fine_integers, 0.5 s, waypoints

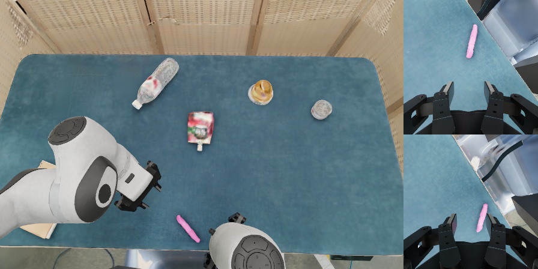R 233 -66 162, 7 11 -99, -88 47 -1, 45. L 315 130 141, -18 -28 -94, -88 47 3, 45. Camera 242 -35 859, 35 6 -94, 12 -99 -2
23332,-6599,16230,-15502,25933,925,4476,31514,13003,14129,14628,-24224,2050,4495

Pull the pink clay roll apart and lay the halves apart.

21866,-1120,6772,-12684,26855,1193,4500,29792,8717,6233,11524,-24202,2873,4500
